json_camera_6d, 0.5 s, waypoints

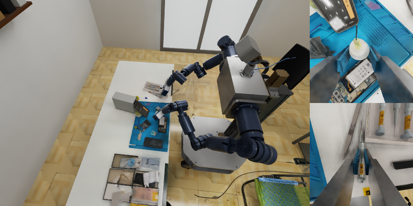R 66 -89 1531, -33 48 81, 27 -78 57, 10. L 21 95 1348, -34 23 91, 72 -56 40, 34. Camera 1197, -1 -59 -80
{"right": {"position": [0.066, -0.089, 1.531], "rotation": [-0.903, -0.409, -0.129, 0.272, -0.779, 0.565], "gripper": 0.010}, "left": {"position": [0.021, 0.095, 1.348], "rotation": [-0.605, -0.796, -0.026, 0.721, -0.562, 0.404], "gripper": 0.034}}

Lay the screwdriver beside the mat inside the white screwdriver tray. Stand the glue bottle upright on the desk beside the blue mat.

{"right": {"position": [0.016, -0.154, 1.526], "rotation": [-0.894, -0.438, -0.097, 0.317, -0.769, 0.555], "gripper": 0.000}, "left": {"position": [0.024, 0.091, 1.298], "rotation": [-0.619, -0.785, -0.037, 0.705, -0.575, 0.415], "gripper": 0.023}}
